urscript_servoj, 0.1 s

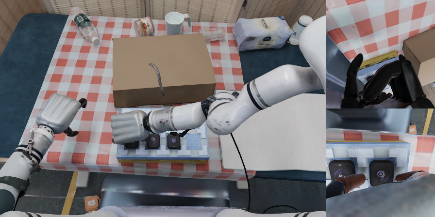R joints 83 -92 12 -93 -71 19 -57, 276 96 85, 0 0 -100, 0 100 0, 47, tips -5 88 130, -13 126 157, -17 76 90, -33 82 79, -47 83 64. L joints -23 -78 6 -112 68 81 54, 327 260 107, 16 -45 -88, 94 -20 27, 74, tips 30 82 134, 44 144 144, 33 86 79, 49 84 69, 60 88 52. Camera 13 15 723, 50 -2 -87, 0 -100 2
servoj([1.4519, -1.6042, 0.2042, -1.6216, -1.2461, 0.3247, -0.9973]) # right
rq_move(137) # right
set_thumb([-0.005, 0.088, 0.130]) # right
set_index([-0.013, 0.126, 0.157]) # right
set_middle([-0.017, 0.076, 0.090]) # right
set_ring([-0.033, 0.082, 0.079]) # right
set_little([-0.047, 0.083, 0.064]) # right
servoj([-0.4028, -1.3696, 0.1104, -1.9508, 1.1884, 1.4217, 0.9340]) # left
rq_move(63) # left
set_thumb([0.030, 0.082, 0.134]) # left
set_index([0.044, 0.144, 0.144]) # left
set_middle([0.033, 0.086, 0.079]) # left
set_ring([0.049, 0.084, 0.069]) # left
set_little([0.060, 0.088, 0.052]) # left

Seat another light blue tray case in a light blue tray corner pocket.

servoj([1.4511, -1.4954, 0.2034, -1.7163, -1.1925, 0.3316, -1.0093]) # right
rq_move(120) # right
set_index([0.044, 0.145, 0.144]) # left
